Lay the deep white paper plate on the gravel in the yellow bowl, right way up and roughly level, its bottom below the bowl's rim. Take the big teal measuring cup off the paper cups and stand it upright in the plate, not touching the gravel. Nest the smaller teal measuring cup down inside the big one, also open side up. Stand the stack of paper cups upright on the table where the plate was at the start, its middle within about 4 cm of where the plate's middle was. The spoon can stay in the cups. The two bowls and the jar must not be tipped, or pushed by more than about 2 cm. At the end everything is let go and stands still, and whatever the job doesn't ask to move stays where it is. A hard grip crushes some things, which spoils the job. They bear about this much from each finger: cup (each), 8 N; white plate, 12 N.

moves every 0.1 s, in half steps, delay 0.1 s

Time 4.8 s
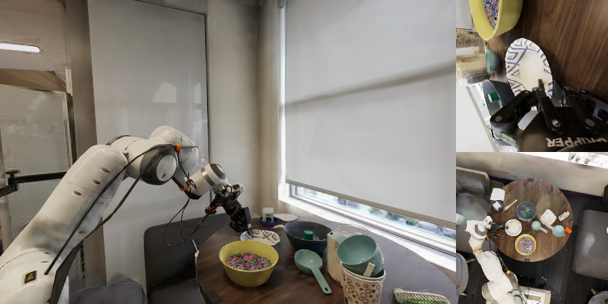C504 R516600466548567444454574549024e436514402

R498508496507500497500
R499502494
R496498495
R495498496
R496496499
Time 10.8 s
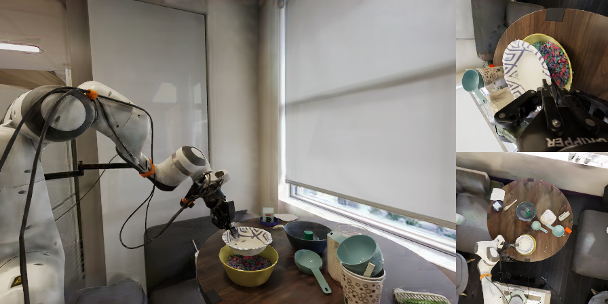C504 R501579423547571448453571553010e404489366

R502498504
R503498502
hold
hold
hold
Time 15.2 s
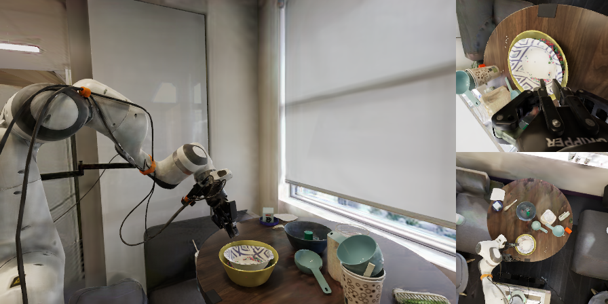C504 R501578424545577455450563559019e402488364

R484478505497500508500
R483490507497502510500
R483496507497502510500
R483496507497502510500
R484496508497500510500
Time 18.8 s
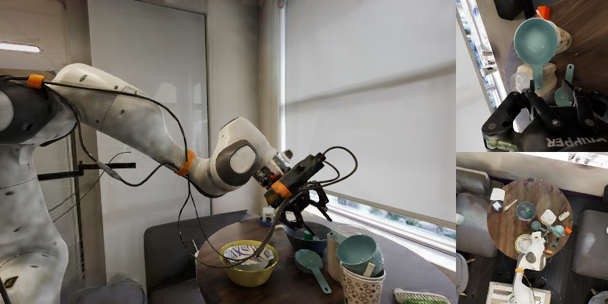C504 R558560390566575503425566493053e408488353

R520500524501490496500
R513502519502494497500
R511502515
R511502513
R509502511
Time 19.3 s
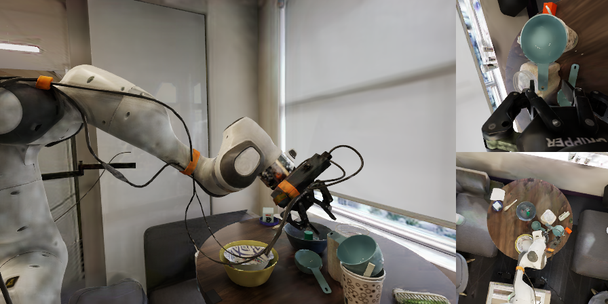C504 R560559392566575505426567491053e410488354

R506502509
R504502505
hold
hold
hold
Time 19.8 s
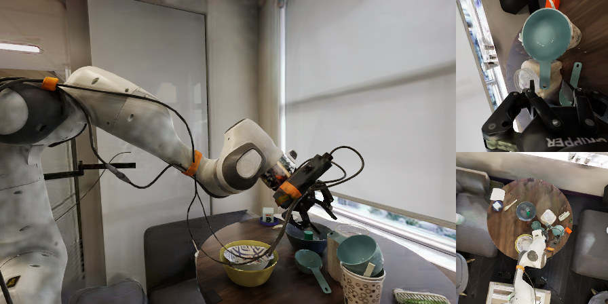C504 R561560393567574505426567490053e412489355

hold
R510514500500498500500
R520524500498496499500
R524528500
R526530502
R525526503
R522522504
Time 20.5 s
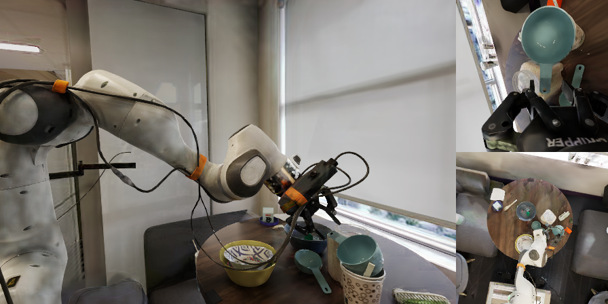C504 R564564393567574506427567489053e415489356

R518516503500498500500
R516514502
R516512502
R516514502
R516516502
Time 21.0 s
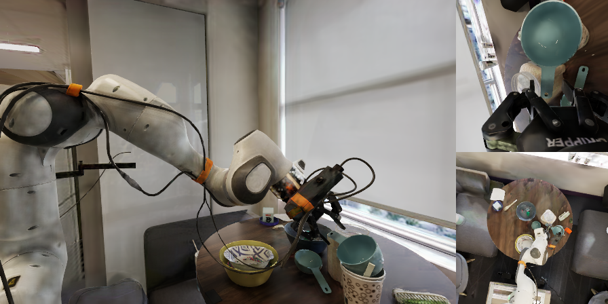C504 R567567393567574507427567488053e418490358

R512512501
R507508500
R504502501
hold
hold
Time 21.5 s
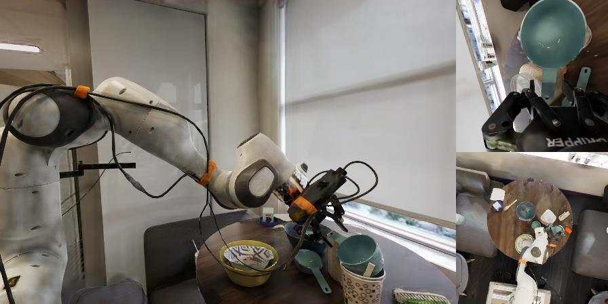C504 R569568393567574507427567488053e420491359

R500500500500500500460
R500502500500500500460
R500502500500500500460
R500502500500500500460
R500502500500500500470
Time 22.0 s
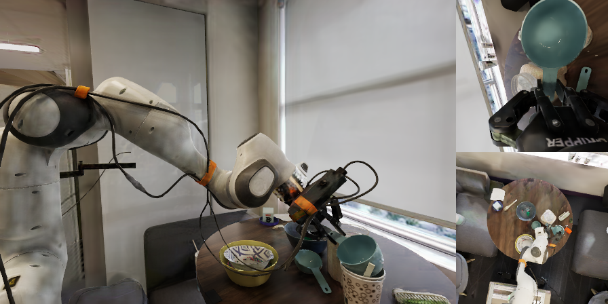C504 R569568393567574507427567488023e420491359

R500500500500500500476
R500500500500500500476
R500500500500500500476
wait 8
R500482500
R500462500
R498442499499498502490
R493428500496496505490
R461442509488488513490
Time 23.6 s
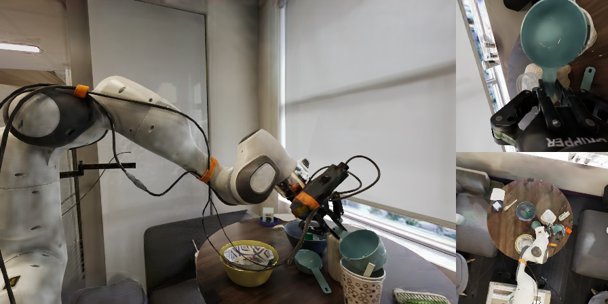C504 R571563393568573507428568488023e419490359

R430458518481482519490
R383490536473468527490
R347514544465458534490
R319532549459442542490
R303540547456432550490
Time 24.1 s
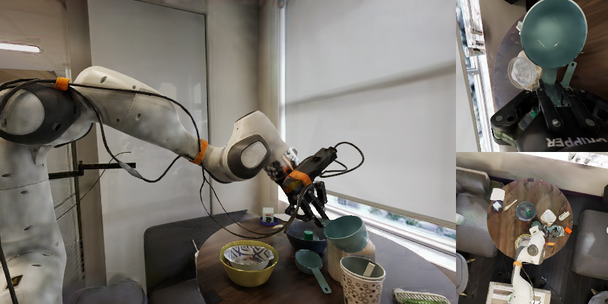C504 R555561400554584505423551461023e412489356

R298542543460422555490
R299540542464416556490
R303540540471416553490
R306540539477416552490
R311540538483426547490
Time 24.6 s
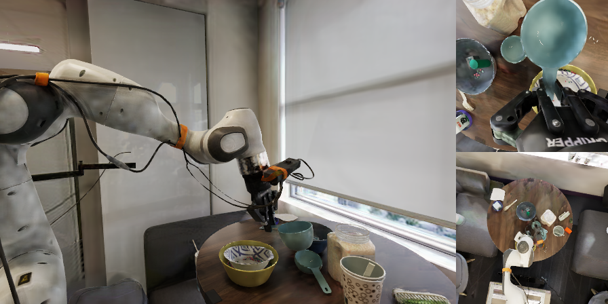C504 R521570412518598503445513417023e404488352

R317538538489434542490
R348530526493454530490
R378520515495468521490
R420508498496482512490
R449500488500492507490
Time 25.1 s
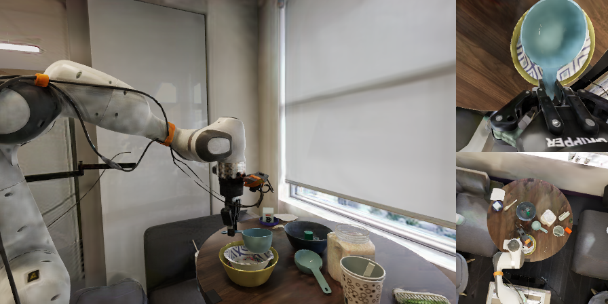C504 R497577420499600500473500404023e402488351

R467496484
R474494481
R477494481
R479494482
R482496484
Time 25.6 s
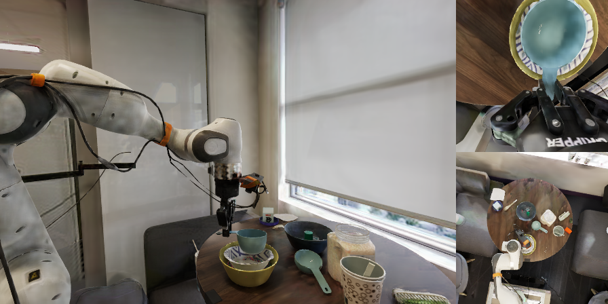C504 R494577420498600500474500403023e401488349

R488496489
R495498494
hold
hold
R503502502
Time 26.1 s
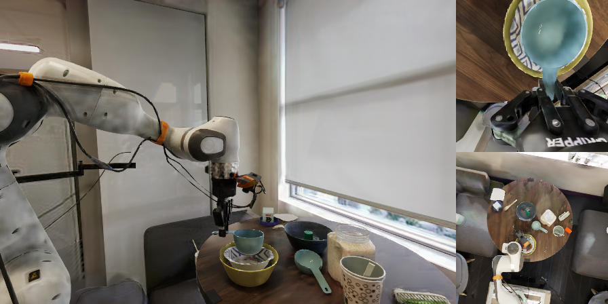C504 R492576418497600501474500403023e399488347

R503502502
R503502502
R503502502
R503502502
R503502502
R503502502
R503502502
R503500502
R503498502
R503498502
R503498502
R504512501
R504524501499500502490
R504534501
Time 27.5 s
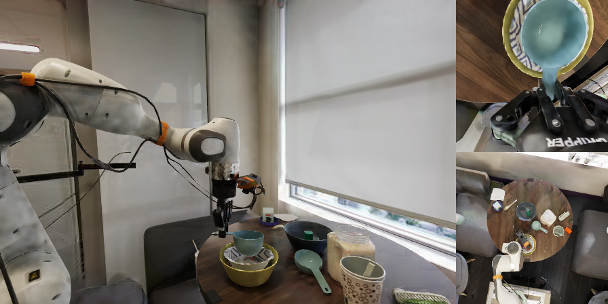C504 R492577418496600500474499404023e399488348

R504536501
R503534502
R502530501500498500490
R500524500
R500522500
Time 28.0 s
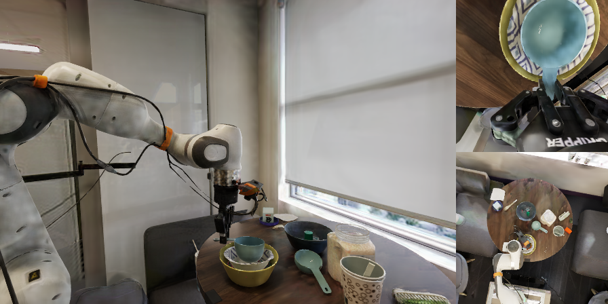C504 R493582418495600498474497404023e401488350

R500524500
R498524499
R498520499
R498514499
R498510499504498498527
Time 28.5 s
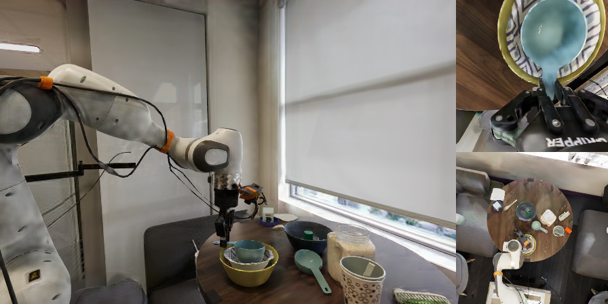C504 R493584418494600498474496404023e402488351

R498508499504498498527
R498508499504498498527
R497506498503498500518
R494504498503498500509
R496500499
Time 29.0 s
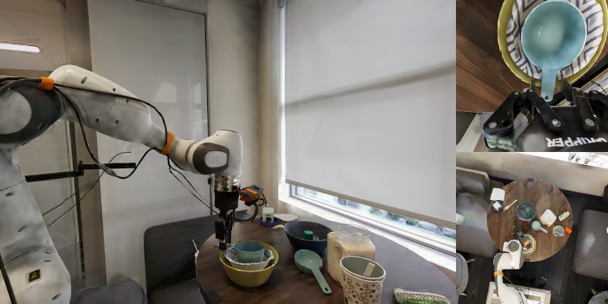C504 R493586418495600499474497404050e402488351

R496498499
R496496499
R497496500
hold
hold
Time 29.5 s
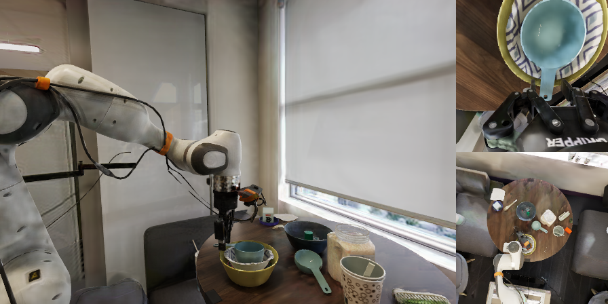C504 R493585418496600499474498403050e401488350

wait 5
R503482502
R505462504
R505442506500502500500
R505426506499506502500
R525434503500524500483
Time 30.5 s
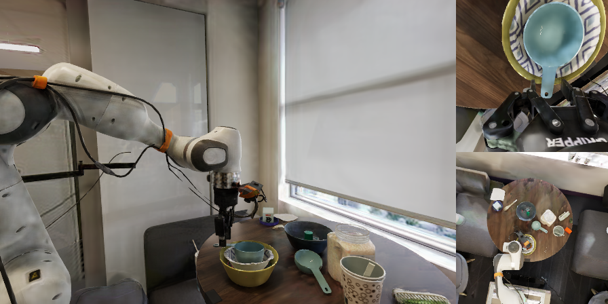C504 R494580419496600501474500403050e401488350

R546446501500542500483
R571470497500552500486
R589488493500558500500
R612504492502574501500
R630512495504588501500
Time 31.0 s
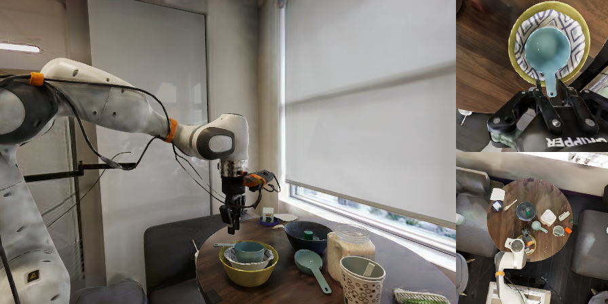C504 R504574418499600506448504415033e404488352

R627514498504586501500
R619514500504580501500
R625516502506582502500
R634516503508586503500
R648530501511594505500
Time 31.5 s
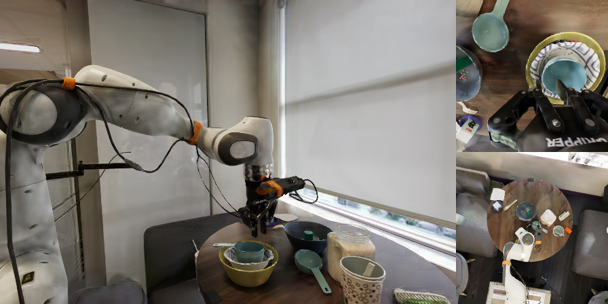C504 R524576417503599512412508453033e415490360

R657544498513602507500
R637554498510586507500
R612558500507568507500
R572542506502542504500
R546522509500524503500
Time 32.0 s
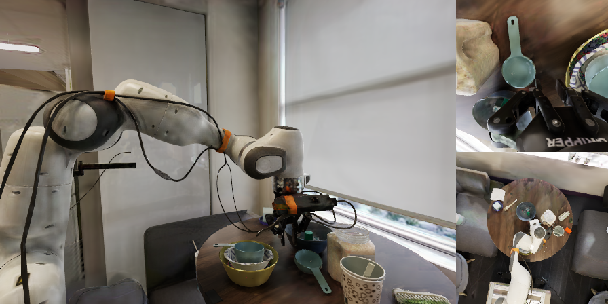C504 R544584415507598517400507501033e426494368

R526506509499512502500
R518498506499508502500
R515498503499506502500
R510502503499506502500
R509506501
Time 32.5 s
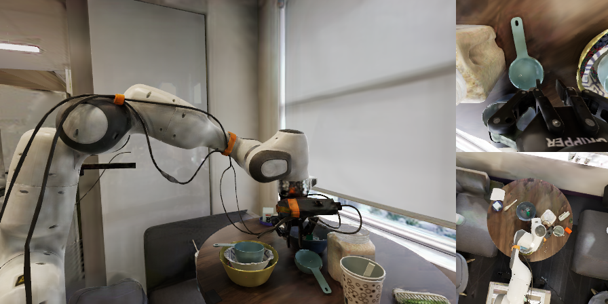C504 R547584416508598518400507505033e429495370

R504506501
R502504501
hold
hold
R496498499
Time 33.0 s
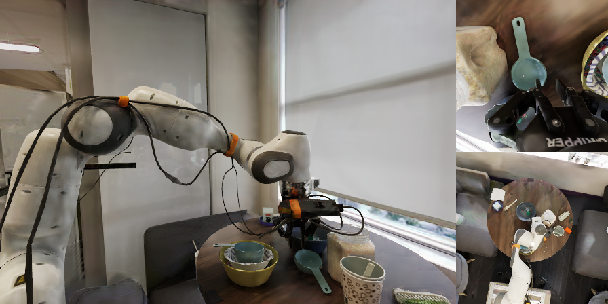C504 R548585417507598517400506507033e431496370

R497498498
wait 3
R499518502
R499534504
R498540506
R501546506
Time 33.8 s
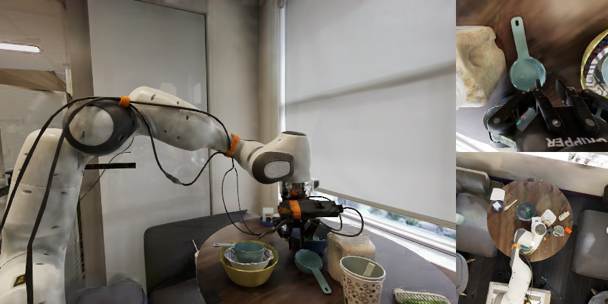C504 R547587417506599516400505506033e431496371

R504542508
R505538506
R505530506
R505526506
R505526506
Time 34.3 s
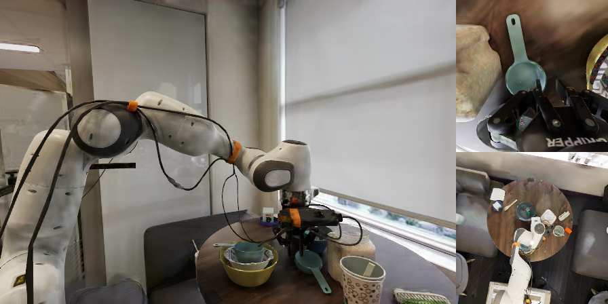C504 R547593418505599515400504506033e433498372

R505526506
R504528505
R505522504
R503516502
R503510502
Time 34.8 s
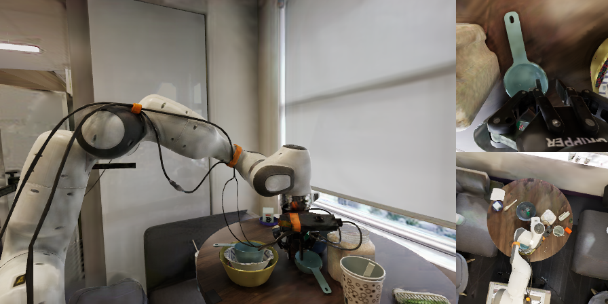C504 R548596418505599515400504507033e434498373

R503508502
R503508502
R503508502
R500508500
R498504499
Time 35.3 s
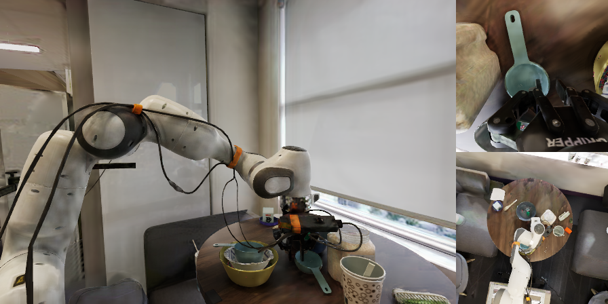C504 R548597418507598516400506507033e434498373

hold
R497496500500498500466
R497496500500498500466
R497496500500498500470
R497496500500500500480
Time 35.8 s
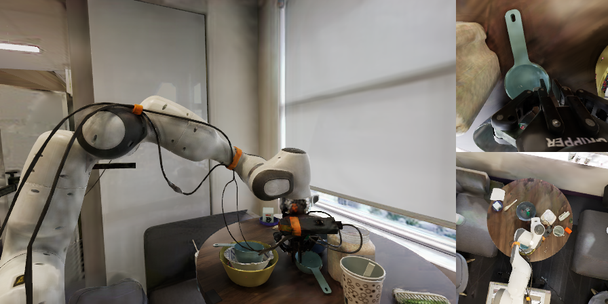C504 R548598418507598517400506506009e434498373

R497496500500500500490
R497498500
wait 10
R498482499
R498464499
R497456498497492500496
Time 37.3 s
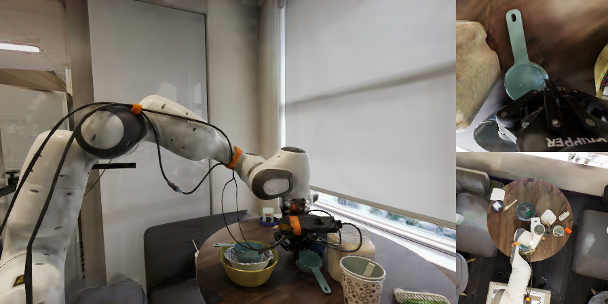C504 R548596419508598517400507506003e433498373

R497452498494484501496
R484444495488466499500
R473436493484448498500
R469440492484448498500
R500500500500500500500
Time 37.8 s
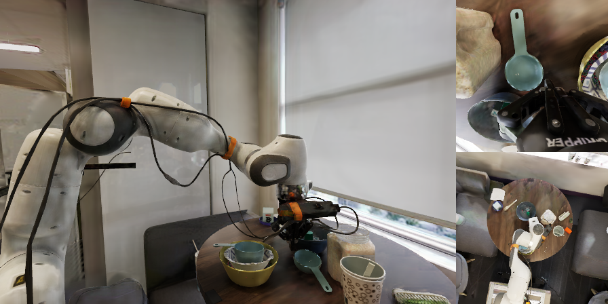C504 R544586419505599514401507486000e430496370

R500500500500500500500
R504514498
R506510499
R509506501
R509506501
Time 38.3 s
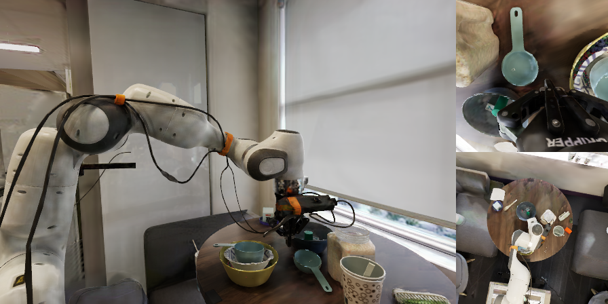C504 R542585419505599515401507486000e429495369

R516512499500502500530
R520518497500508500530
R525522496503512500527
R530526497503518500517
R528526498504520501507
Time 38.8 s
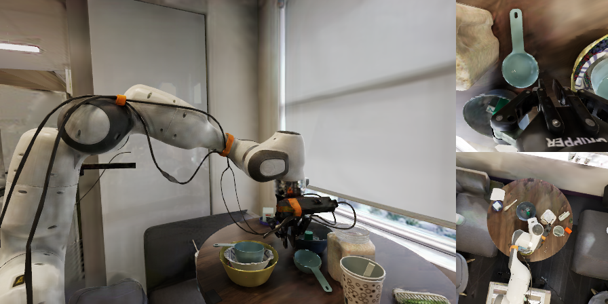C504 R544586418505599515401507489030e429495370

R527528500504520501500
R529532501503518500500
R529538501503516500500
R525540503503512500500
R522540504501508498500
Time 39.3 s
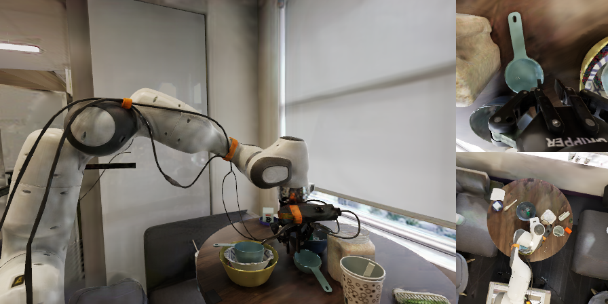C504 R546591418505599516400506497029e432496371

R519536504501506498500
R516526505
R515524506
R515522506
R514526508
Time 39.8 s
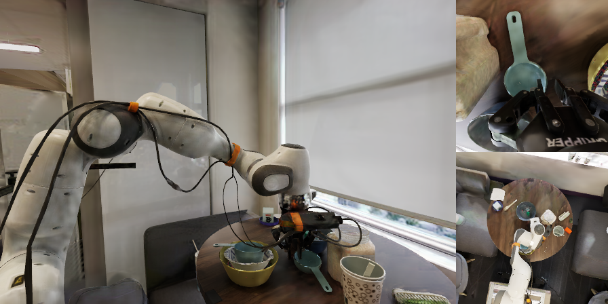C504 R547595418506599516400506498029e433498372

R514526508
R513522507
R513516507
R513512507
R511508505
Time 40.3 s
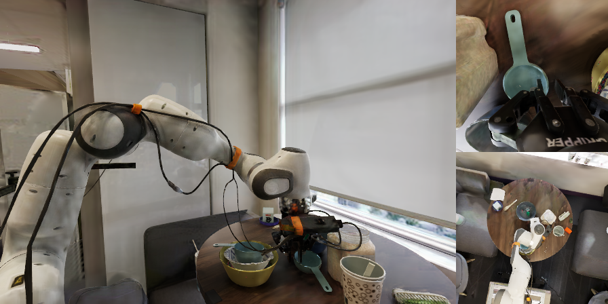C504 R547598418506599516400506499029e434498373

R511508505
R511508505
R509508504500502500470
R508506503500502500470
R508502503500502500474
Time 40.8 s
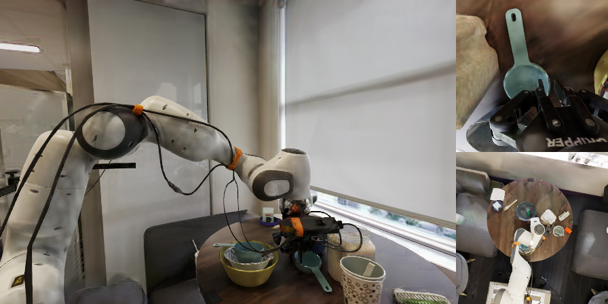C504 R548599418506598516400506499015e435498373

R506498502500502500484
R506496502500500500494
hold
hold
hold
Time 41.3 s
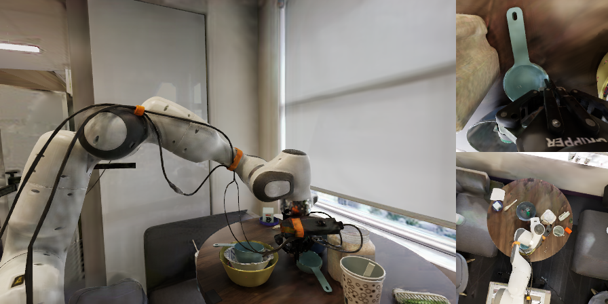C504 R548599419507598517400507500003e435499373

hold
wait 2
R496498499
R496500499
R496500499
R496500499
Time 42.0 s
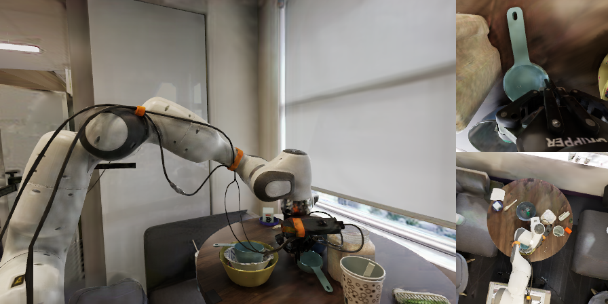C504 R549599419507598517400507500003e435499374

hold
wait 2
R498480499
R498460499
R493444500498492499496
R485434497497484498496
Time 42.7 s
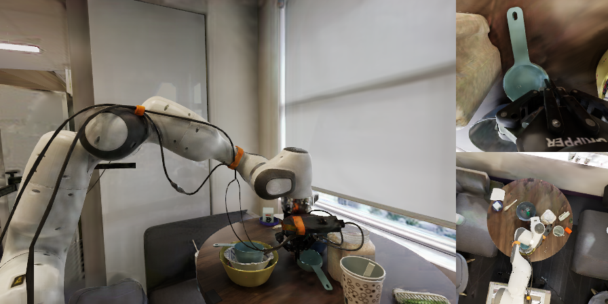C504 R549597419506598517400506499003e435499373

R476440492492468497496
R469452488488456496496
R441444482484432495496
R416432479481412496496
R405422478482412497496
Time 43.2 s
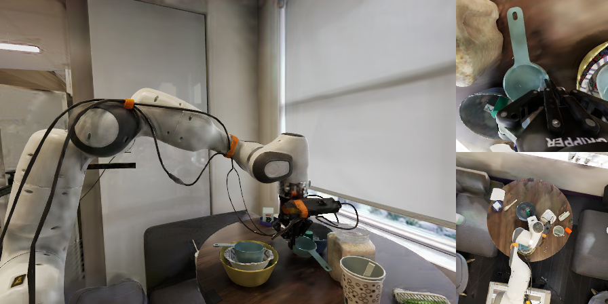C504 R542585419501599512405505470003e430496370

R400420477485420497496
R413438477488434496496
R428458477490446497496
R422462478490438500496
R412460478486426502496
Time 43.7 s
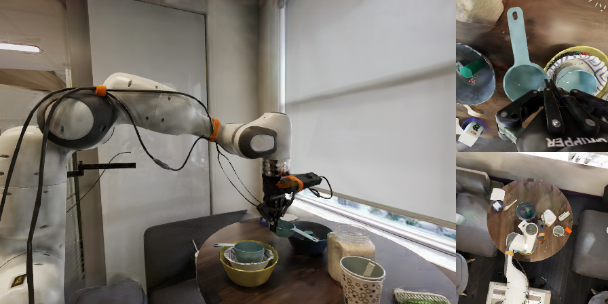C504 R529572417497600506425502433003e421492365

R405464478486410505496
R404468479486400505496
R425494480491412506496
R447518481492428504496
R470526483493454503496
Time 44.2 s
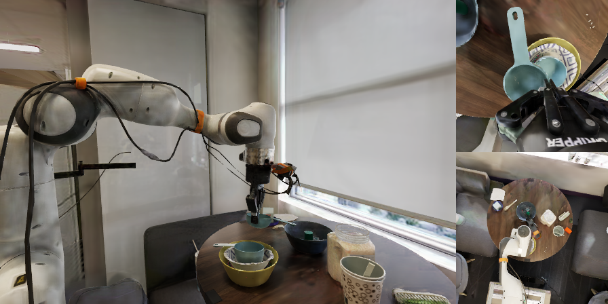C504 R515566416492600497469494405003e415490362

R482524484496472499496
R489514487497484498496
R493508490498488496496
R494504491498492496496
R495504494498492496496
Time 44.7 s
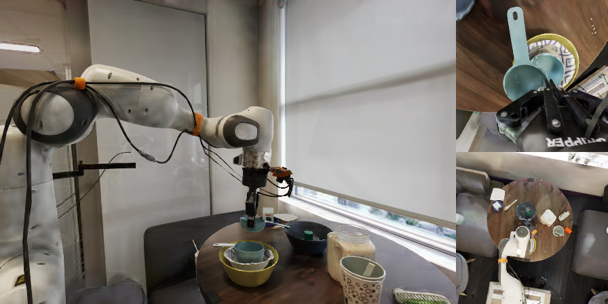C504 R513569415491599494479492403003e414489362

R495504494500494497496
R497502498
hold
R504502498
R506502499
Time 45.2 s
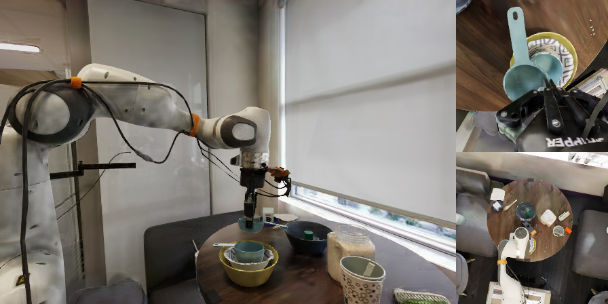C504 R512569414492599494482492402003e413489361

R504502501
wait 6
R498504486
R495506469
R489516450498500503496
R485522439
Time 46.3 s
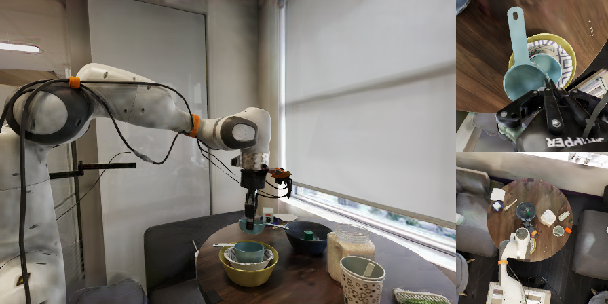C504 R512570411491599493481492402003e412489360

R483518448
R485524462
R488528476
R489530485
R489526487
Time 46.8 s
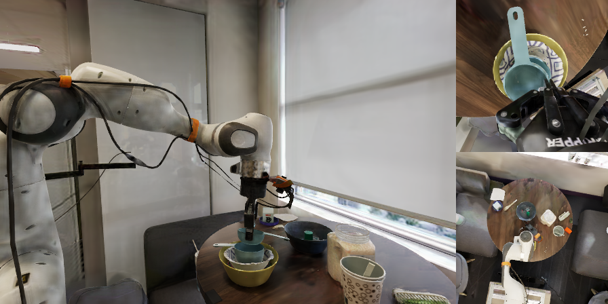C504 R511575406490599493481491402003e411489358

R492522487
R494518488
R495514489
R495514489
R495514489
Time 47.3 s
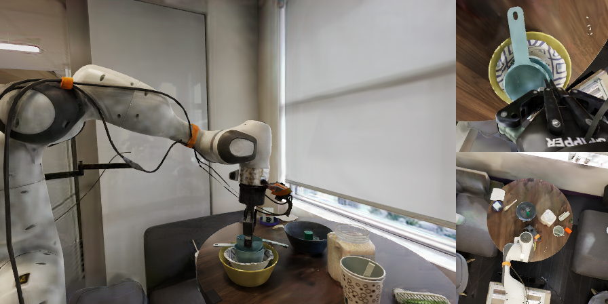C504 R510580405490599493481491402003e411489358

R497514488
R497508488
R498504489
R499500492500500500525
R499498492500500500525
